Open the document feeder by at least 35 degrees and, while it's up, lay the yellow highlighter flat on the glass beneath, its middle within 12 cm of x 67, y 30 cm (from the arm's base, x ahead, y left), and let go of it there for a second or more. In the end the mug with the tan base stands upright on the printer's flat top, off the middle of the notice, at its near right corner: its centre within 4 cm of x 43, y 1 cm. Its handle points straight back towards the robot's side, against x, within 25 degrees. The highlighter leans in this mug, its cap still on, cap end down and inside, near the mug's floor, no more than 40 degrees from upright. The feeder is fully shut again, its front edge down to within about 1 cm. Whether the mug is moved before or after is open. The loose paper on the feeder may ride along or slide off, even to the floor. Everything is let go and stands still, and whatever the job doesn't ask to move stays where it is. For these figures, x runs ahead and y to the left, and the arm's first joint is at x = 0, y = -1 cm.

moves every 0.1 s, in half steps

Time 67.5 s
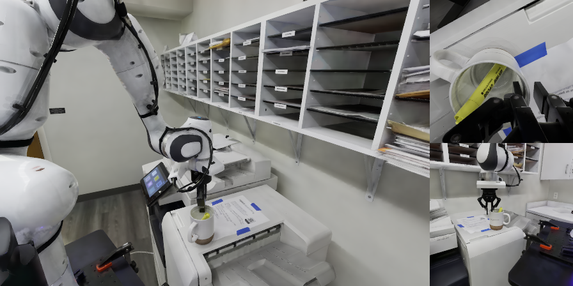C519 R488623422499600500501500600018e432473366

R502506502502498500478
R502500502500500500488
R500494502500500500493
R500494502500500500493
R498494502500500500493
R498494502
R498494502
R498494502
R498494502
R498494502
R498494502
R498494502
R498494500
R498494500
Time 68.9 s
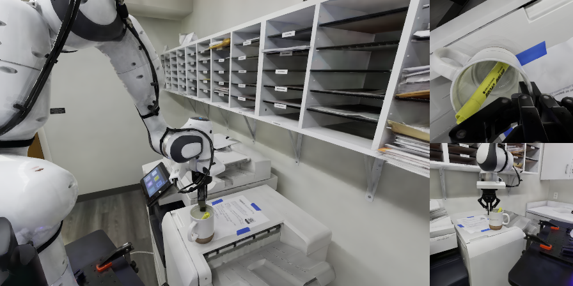C519 R488623422499600500501500600008e432473367

R498496498
R498496498
R498496498
R498496498
R498496498
R498496498
R497496496
R497498496
R499498496
R499498496
R499498496
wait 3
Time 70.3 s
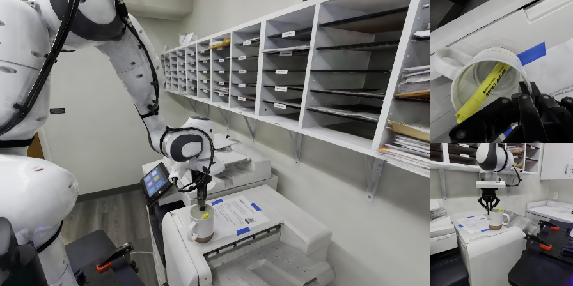C519 R488623422499600500501500600008e432473366

hold
hold
R500492498
R500484498
R498470498502504500493
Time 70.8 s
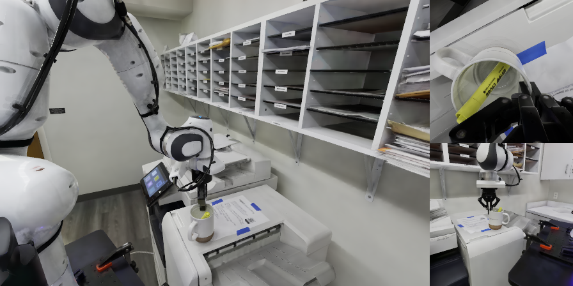C519 R488622422499600499501501600008e432473366

R494460499502508500493
R488464498502520500493
R481472495502530500493
R479492493500534500493
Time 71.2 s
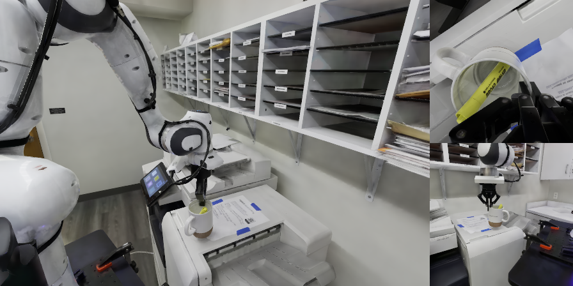C519 R487617422500600500512500599008e430470362

R479508493500534500493
R485518494500524500493
R493522497500514500493
R500524502502508500493
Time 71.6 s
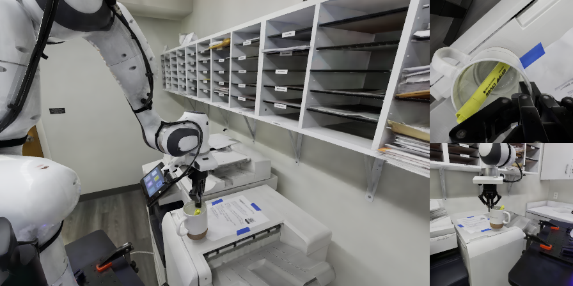C519 R484618420499600499523501597008e429470361

R505524505502506498493
R507528507
R507532509
R508530511
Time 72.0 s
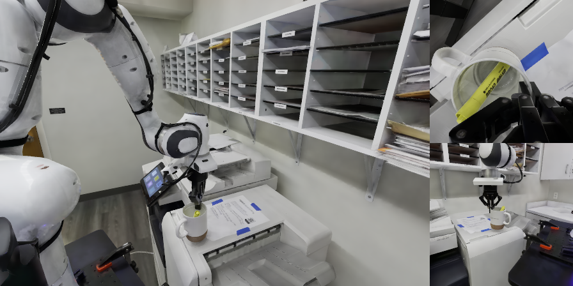C519 R484620420499600498524502597008e429470362

R506526513
R506522513
R506518515506502499493
R506516515506502499493
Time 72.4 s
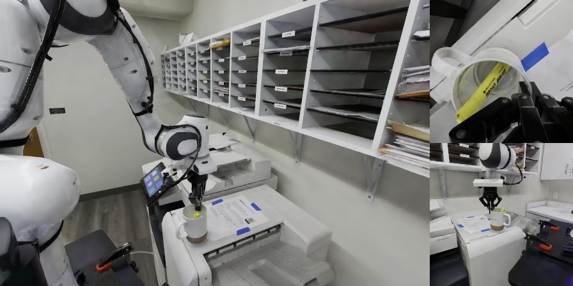C519 R484621420499600499526501597008e429471364

R506514511
R507512507
R508506503
R508500503
